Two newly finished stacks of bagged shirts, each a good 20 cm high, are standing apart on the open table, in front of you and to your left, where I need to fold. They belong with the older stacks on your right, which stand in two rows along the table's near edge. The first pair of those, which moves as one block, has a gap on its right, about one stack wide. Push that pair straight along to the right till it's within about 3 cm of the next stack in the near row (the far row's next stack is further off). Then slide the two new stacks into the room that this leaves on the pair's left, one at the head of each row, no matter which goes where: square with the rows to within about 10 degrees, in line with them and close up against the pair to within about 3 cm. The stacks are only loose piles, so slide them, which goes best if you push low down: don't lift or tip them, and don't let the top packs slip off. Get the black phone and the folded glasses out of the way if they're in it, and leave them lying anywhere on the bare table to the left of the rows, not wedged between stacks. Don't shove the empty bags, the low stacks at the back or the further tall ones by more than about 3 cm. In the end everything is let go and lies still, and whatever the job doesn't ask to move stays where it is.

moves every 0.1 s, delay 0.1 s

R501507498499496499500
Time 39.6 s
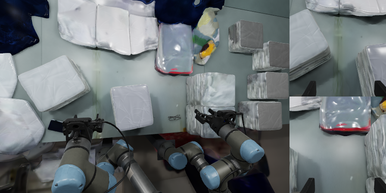C576 R624668234498589546600501502088 L471666232499589546600499502088

R502514495497492498500
R505528490495485496500
R506537487494480495500
R508553482492471492500
R508560480492466491500
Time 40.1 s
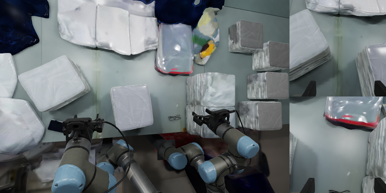C576 R626681230494592539596496526088 L471666232499589546600499502088

R510568477491461491491
R510570476491460493491
R510572475492459494484
R509573476493459495492
R507571476493459493485
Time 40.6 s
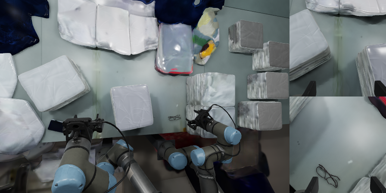C576 R630713219486597520561492579072 L471666232499589546600499502088

R506570475493459492492
R503565475494460489493
R502562476494461489500
R500553480495468489500
R500548483495473491500
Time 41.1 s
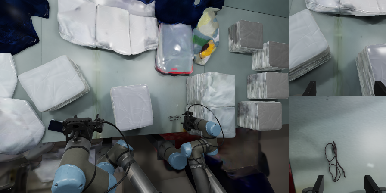C576 R632742208495600503504497600064 L471666232499589546600499502088

R500535490497484494500
R500527494498490497500
R500513499
R500506499
hold
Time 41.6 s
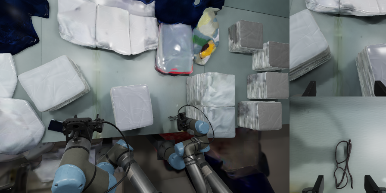C576 R631752205500600500488500599064 L471666232499589546600499502088

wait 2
R500508500
R501515501
R502529501
R502537501500499500500
R502536500
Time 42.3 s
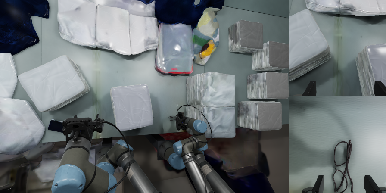C576 R632761206500600500488500599064 L471666232499589546600499502088

R501529500
R500518500
R500514499
R500507500500500500460
R500503500500500500460
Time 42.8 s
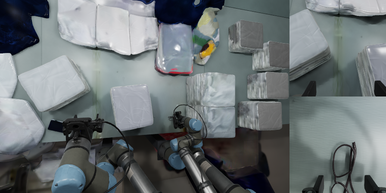C576 R632770206500600500487500599063 L471666232499589546600499502088

R500501500500500500460
R500500499500500500460
R500500499500500499460
R500500499500500499460
R500500500500500500460
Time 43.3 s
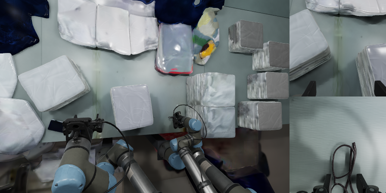C576 R632770206501600500487500599041 L471666232499589546600499502088

hold
hold
hold
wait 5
R500492500
R500483501
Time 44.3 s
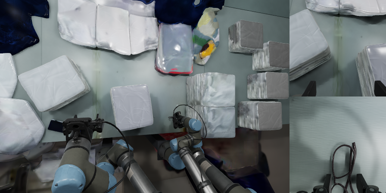C576 R632769206500600500487500599041 L471666232499589546600499502088

R495471513500500501490
R491466525499499503490
R483467547498498506490
R480471560497498508490
R477477572498499509490
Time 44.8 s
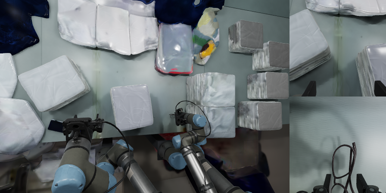C576 R627756220494600498485502599041 L471666232499589546600499502088

R478479574498500509490
R480481577499502508490
R481481578500503507490
R480481577502504507490
R477480575502505507490
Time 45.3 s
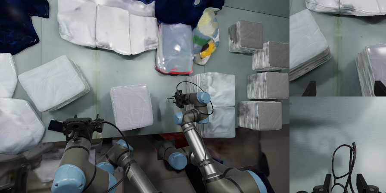C576 R618747254482598497488500599041 L471666232499589546600499502088

R468479571503504507490
R460480567503503507490
R448481561504501507490
R443482556504500508490
R436484550505498507490
